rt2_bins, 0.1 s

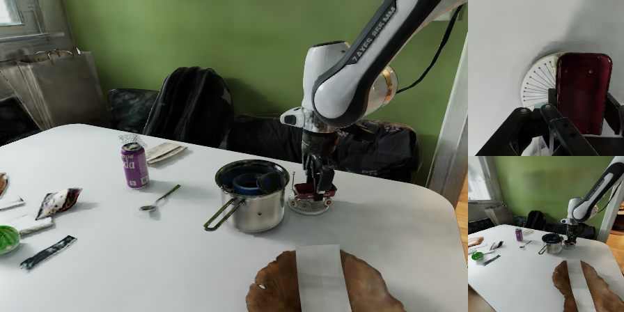R 607 11 41, 0 0 -100, -85 53 0, 50. Camera 228 560 458, 71 -56 -44, -63 -77 -4

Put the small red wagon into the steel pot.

0 126 124 141 128 128 128 225
